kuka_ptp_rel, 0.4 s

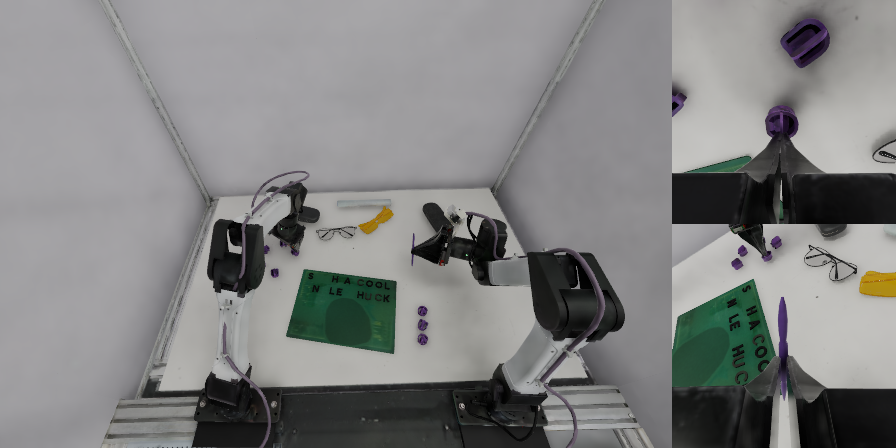R joints -1 102 42 45 -70 6, 371 -156 135, 37 92 -10, 86 -38 -33, 6. L joints -13 130 107 -59 -14 -74, 445 217 40, 14 23 -96, 88 -47 2, 1. Camera -115 52 825, 64 3 -76, 1 -100 -3

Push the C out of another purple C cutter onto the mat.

R: GRIP(0.0)
L: PTP_REL {A1 -0.33, A2 0.10, A3 0.19, A4 -4.27, A5 -0.36, A6 -15.98}
L: GRIP(0.0)
